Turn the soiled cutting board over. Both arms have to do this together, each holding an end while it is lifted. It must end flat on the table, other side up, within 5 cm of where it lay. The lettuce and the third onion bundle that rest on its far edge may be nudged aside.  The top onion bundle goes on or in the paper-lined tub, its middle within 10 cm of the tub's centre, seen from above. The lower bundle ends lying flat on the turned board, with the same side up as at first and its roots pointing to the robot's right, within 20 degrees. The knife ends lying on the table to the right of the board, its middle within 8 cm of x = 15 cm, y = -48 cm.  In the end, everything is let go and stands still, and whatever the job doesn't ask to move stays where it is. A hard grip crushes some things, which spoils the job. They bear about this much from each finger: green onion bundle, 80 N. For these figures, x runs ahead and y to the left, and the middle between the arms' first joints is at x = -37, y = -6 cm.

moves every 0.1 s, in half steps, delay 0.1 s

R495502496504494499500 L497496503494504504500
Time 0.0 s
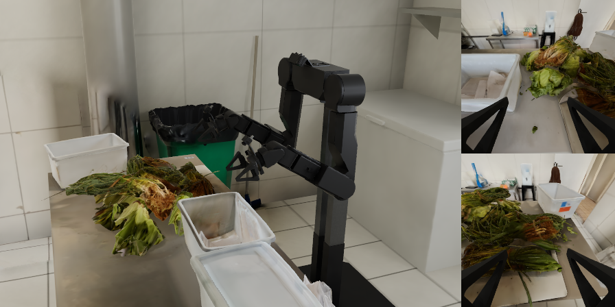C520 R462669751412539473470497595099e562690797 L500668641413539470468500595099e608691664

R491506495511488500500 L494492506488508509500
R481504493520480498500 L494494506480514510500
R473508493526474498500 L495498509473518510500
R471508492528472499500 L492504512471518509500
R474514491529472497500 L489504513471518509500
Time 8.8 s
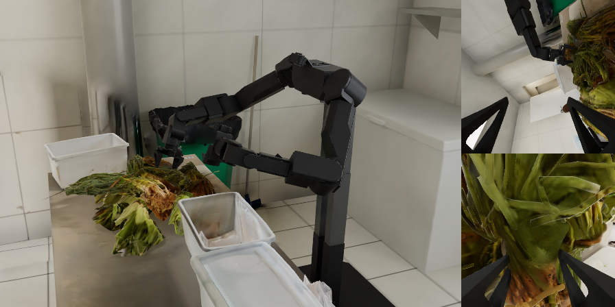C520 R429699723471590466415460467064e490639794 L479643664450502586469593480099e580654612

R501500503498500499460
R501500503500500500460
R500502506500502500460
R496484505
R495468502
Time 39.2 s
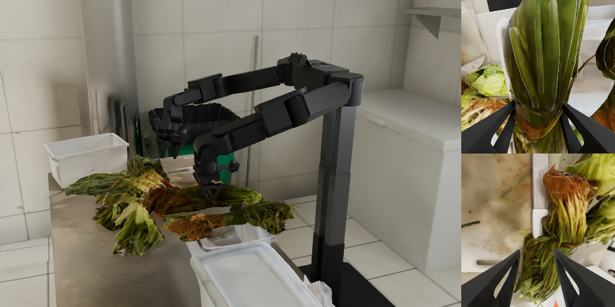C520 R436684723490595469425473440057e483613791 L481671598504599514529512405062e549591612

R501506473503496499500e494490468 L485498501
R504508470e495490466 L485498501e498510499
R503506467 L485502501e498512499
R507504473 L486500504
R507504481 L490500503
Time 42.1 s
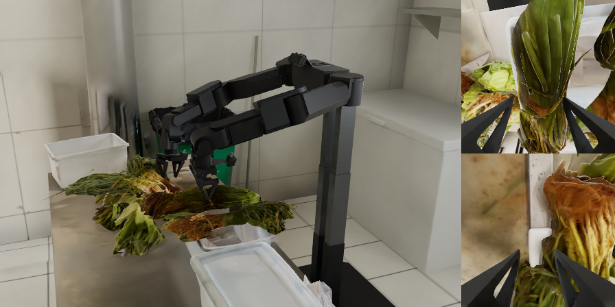C520 R437702711495596474424479438057e483618770 L478663599503599513527512404083e549589613

R501522503 L506466489
R499522502 L508466488
R503524499 L505460487
R504522499 L505460487
R502518501 L506466487
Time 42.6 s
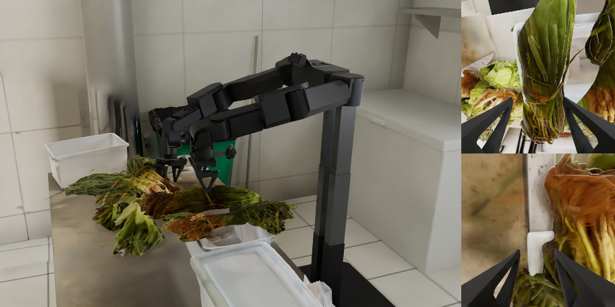C520 R437706710495596474424479438057e484620766 L478658600503599513527512404083e550586612

R501518503 L506468487
R503520503 L505468487
R504520501 L505468487
R504514501 L505474487
R504508501 L505478487
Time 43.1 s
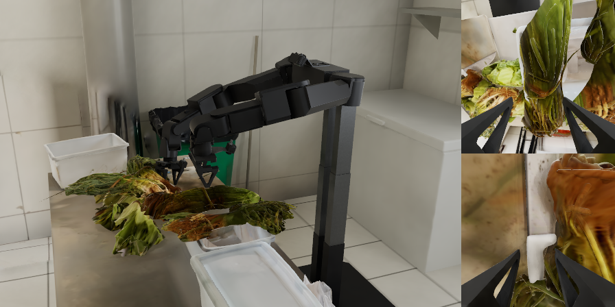C520 R436709710495596474424479438057e484621764 L478655599503599513527511404083e550584612

R503506503 L506482487
R503506503 L506482489
R503506503 L505486491
R503506503 L503496497
R503504503
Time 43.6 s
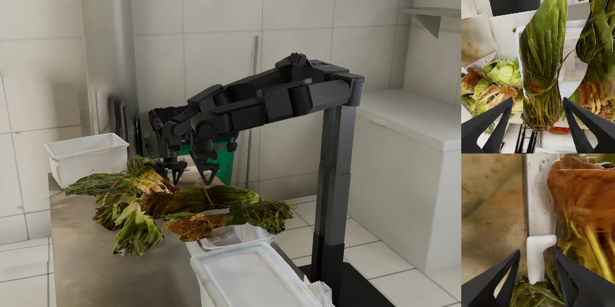C520 R437709709495596474424480438057e484622763 L479653598502599513528512405083e551583612

hold
hold
hold
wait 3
R498500499501500498460
R498500499501500498460
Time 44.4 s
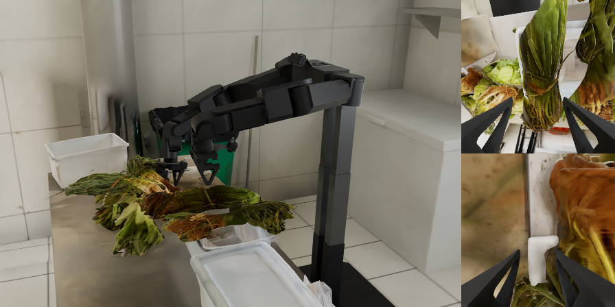C520 R437709709496596474424480438050e484622763 L479653598502599513528512405083e552583612

R495500502502500501460
R499498497500498500468
R498500499502498501468
R500500500502500501468
R515498495 L503498510500492500500
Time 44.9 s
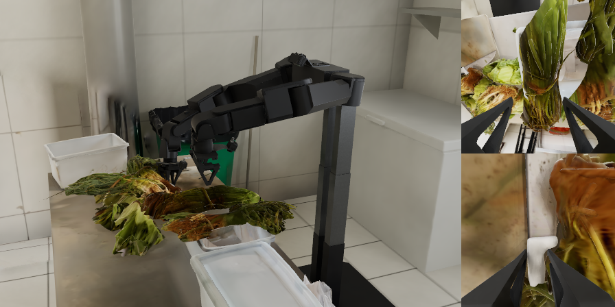C520 R437709710496596474424480438034e484622763 L479653598502599513528512405083e552583611

R529496489 L509498518501484498500
R559494482495498496490 L515496535501476496500
R571488485492498497490 L518498546501468496500
R566466500491504497490 L520498553501472496505
R553444512492510497490 L520500552502474494505
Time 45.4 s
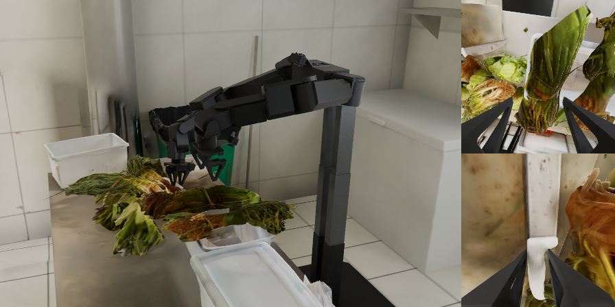C520 R449709708495597478422482440034e485626774 L482652605501599514554511416085e555580610

R527442514492508499490 L514500539501482496500
R512436521491512501490 L510498533501484498500
R511430529493518502490 L510496531501478498500
R510426539493518502490 L512494534501478498500
R509436552496524501490 L511494542503476499500
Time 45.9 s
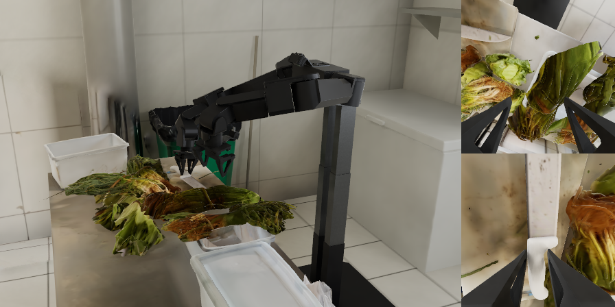C520 R454695715493597477414482452034e486629791 L486652612501599514571509431088e557578609

R511438555495528502490 L514494545503472499500
R510452539495518502490e518504563 L509496535501482498500
R510462546495520502490e523508563 L512500538503480499506
R509462552493534502490 L518506545503468499506
R510466569497536503490 L523512561504468499505
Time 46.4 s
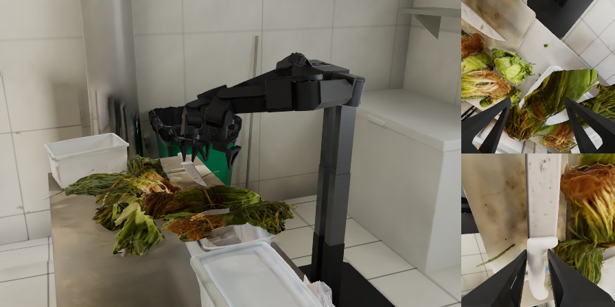C520 R456687724487597479406482472034e490630804 L489649620498599514586509450091e558579608

R504470573497538503490 L531522564506466500500e513568475
R508476562495536502490 L529524567507468505500e523550476
R511482561495536502490e528484565 L522514546499466508500
R505486565497538501490e528478560 L530520547502458511500
R507490572501536503490 L539534526490454509500e544456488
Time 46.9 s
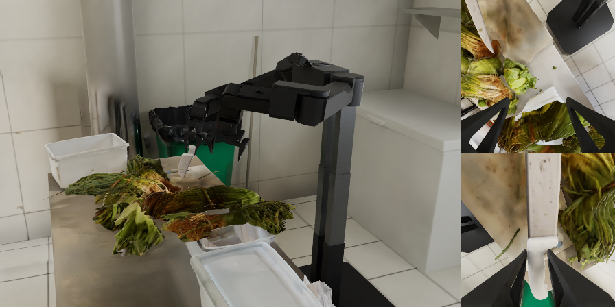C520 R457685741480597485402482509034e497631820 L494650639487597520596518479094e564587603

R507490564497536501490 L560532536490470509505
R512492563497536501490 L554538559497478514500
R505488565497538503490e527476550 L557542567496486518500
R502482566497538503490e526470547 L559546569498488518500
R503486571501536503490 L564558571498492518500
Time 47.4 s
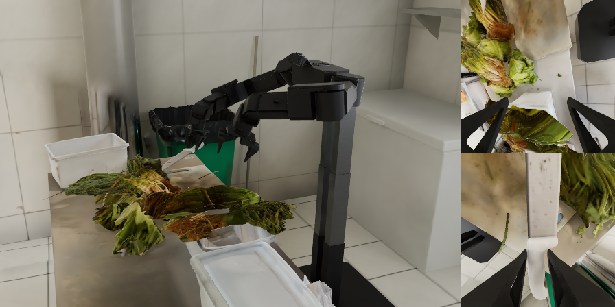C520 R458685758476597493413482546034e504629832 L502656649462592506592538511098e574586599

R505488563499536502490 L562554572497494520500
R507492564499538502490 L560552570497494522500
R504490567499538504490 L558554571498494525500
R497490569499538504490e522470533 L559558569498494525500
R493496569499540504490e519470530 L560566572497496522500
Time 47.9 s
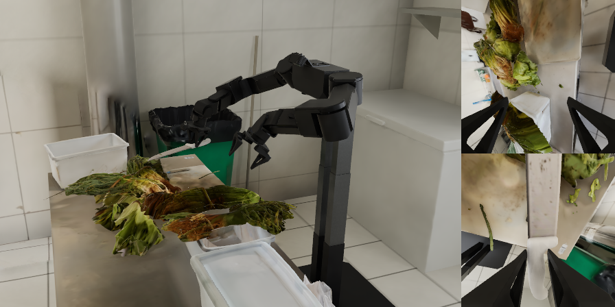C520 R459686774476597502435482574034e509626839 L510664660436576492574564519098e574602598

R487508574501536503490 L554572576497498522500e462628525
R483516568499536502490 L548576574497498522500e465640534
R477528572501534503490 L542582561498496523500
R468534574501532503490 L534580554495498526500
R462536567501530503490 L526592541490496524500
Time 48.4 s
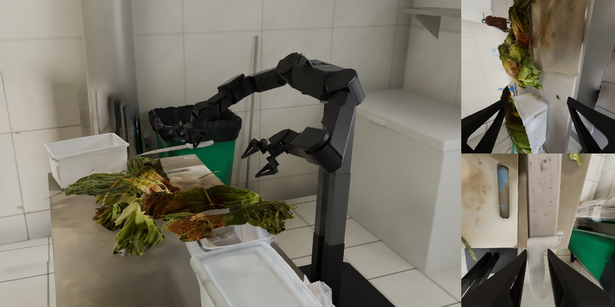C520 R456693787477597509457482589034e511625841 L518675673415551485548586518098e569630605

R458540560501526503490 L520598533487494525500
R462544536499518502490 L514592526485494524500e538618549
R469544510497510501490 L514588522488494517500e553604542
R476536496496506501490 L509570510493492514500
R484518499 L499542508495496509500
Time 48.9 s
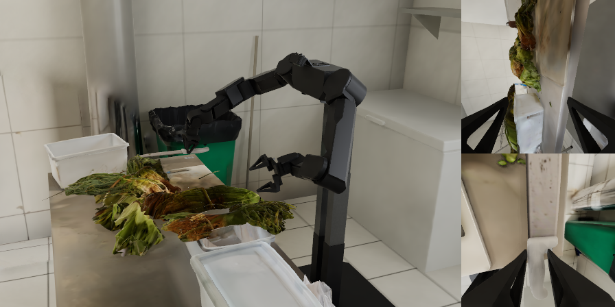C520 R449704795478597513469480593034e511629839 L522692679407530478528595511098e575654614

R484512503 L497532508493498508500e537546521
R484512499 L502532511494498511500e553554525
R486516493 L512546508498494506500
R488514492 L505534510495496507500
R489510494 L499524508495496507500e534536523
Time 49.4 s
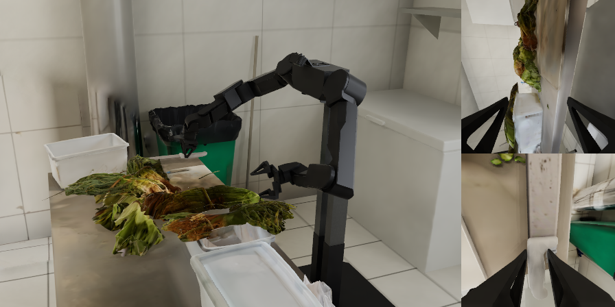C520 R446709795478597513470480593034e510632837 L521696681405520476519598507098e582662619

R491510497 L505528510496498505500e547540523
R491512495 L512534508499496504500
R491512495 L506530508496498505500
R493506495 L501522509
R495500496 L504520506e533524516
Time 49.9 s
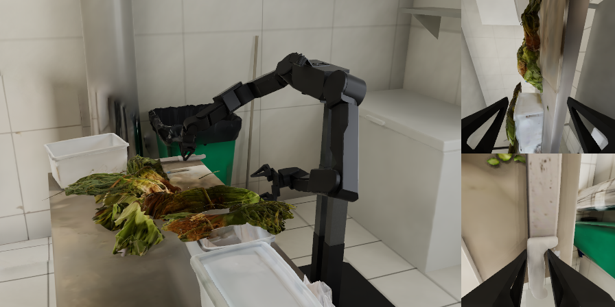C520 R445711795478597513471481594034e509634835 L521699682404514475513599505098e587667621

R497498497 L506514506e533522514
R495498496 L509516503
R497498497 L506510506
L504510506
L504508506
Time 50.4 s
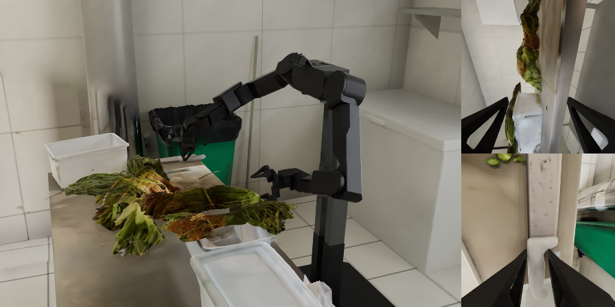C520 R445711795478597513471481594034e509634835 L521700682404514475513599505098e590668622

L505508504
L503504503
hold
hold
hold
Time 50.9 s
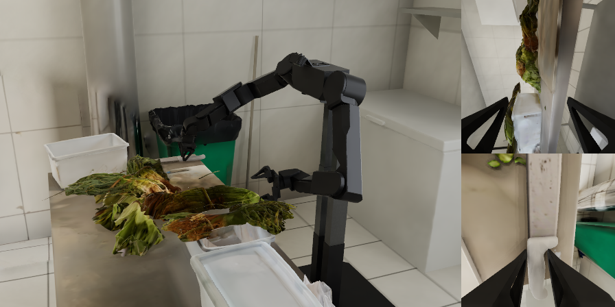C520 R445711795478597513471481594034e509634835 L522701683404514475513599505098e590669623

hold
R499500502500500500524
R499500502500500500524
R499500502500500500521
hold
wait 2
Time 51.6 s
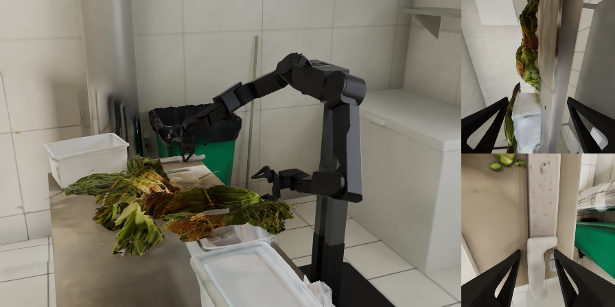C520 R444711795477597513471481594055e509634835 L522701683404514475513599505098e590669623

hold
R507480498
R510458495
R523430489504490508500
R527406495507484517500
R532422499509476522510
R538452494510470525510
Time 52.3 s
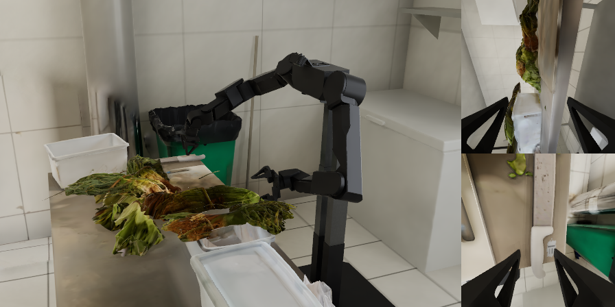C520 R448697793468594515466474591060e511629840 L522701683404514475513599505098e590669623

R547478493514468522511
R552488501514468520506
R549492504514470520509
R549490506514472520506
R549492504514472520509
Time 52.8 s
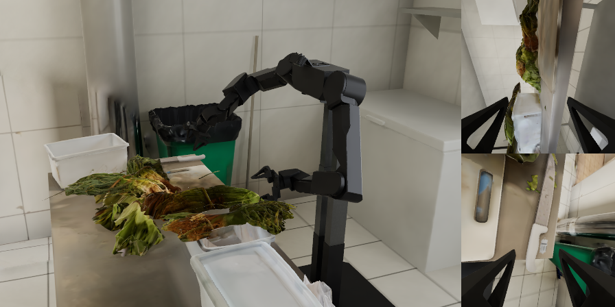C520 R455692791443581512452455576075e516624846 L522701683404514475513599505098e590669623

R549494504514470520506
R549496504515470518509
R547496506515472518506
R547498504514474520508
R547500506514474520505
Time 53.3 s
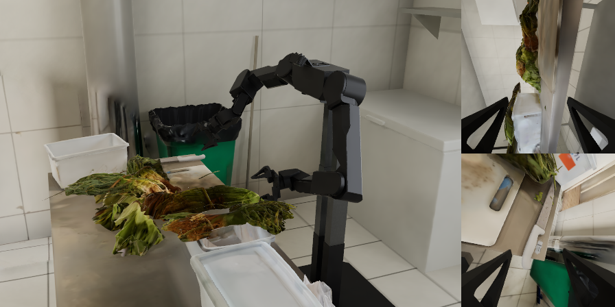C520 R462689789425566505448437558086e520622850 L522701683404514475513599505098e590669623

R547506504513472517507
R544504507515472518505
R544508507517474519506
R543512504514474520500e519508511
R541518504515474518505e518512508
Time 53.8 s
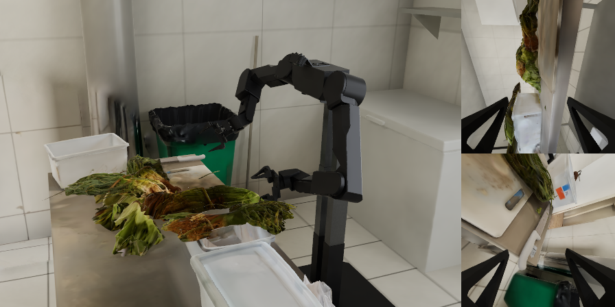C520 R471688786413548489452420537095e523623852 L522701683404514475513599505098e590669623

R535520508516478520500
R526518505516476522500
R532530500516476520500
R539540499517476519500
R536544489515474518500
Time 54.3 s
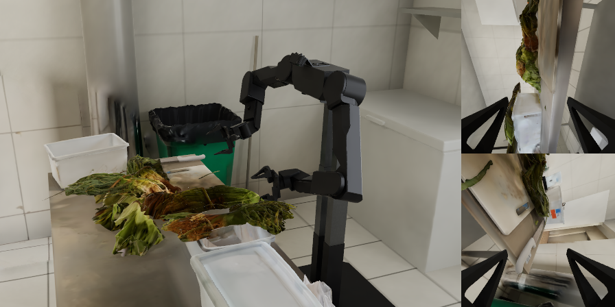C520 R478690784408529473466407516099e526626852 L522701683404514475513599505098e590669623

R531540490513476517500
R527538497512482515500
R522532497511484512500
R517524500505492504500
R515518499505492504500
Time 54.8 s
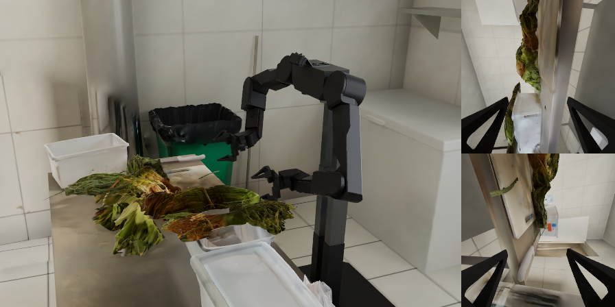C520 R483696781411518458480402502099e527633850 L522701683404514475513599505098e590669623

R517516495504490506500
R518520496505490504500
R519520494507490505500
R518518496506490506500
R517518495504492506500
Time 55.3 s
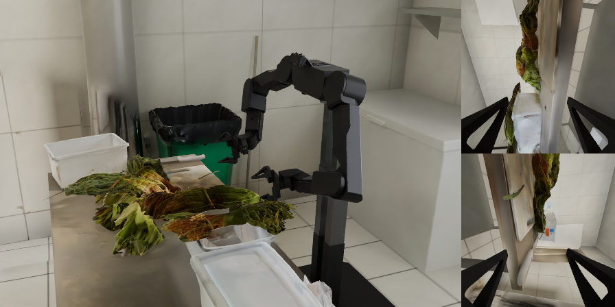C520 R485698779414513451486401497099e527635850 L522701683404514475513599505098e590669623

R513516500
R510510501
R508506501
R508506501
R508506501
R508506501
R506506500
